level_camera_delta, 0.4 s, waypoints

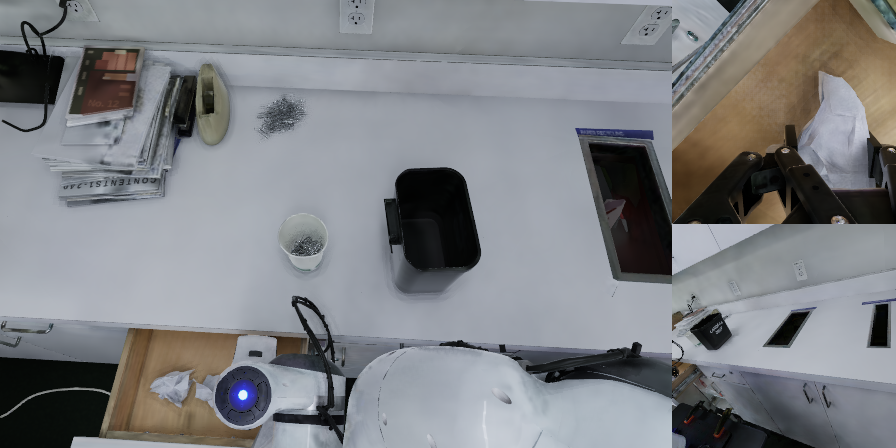R -152 905 91, -10 99 11, -75 0 -67, 47. Camera 792, 0 89 45, 100 0 0

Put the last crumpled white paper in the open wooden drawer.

R494522501502501501462
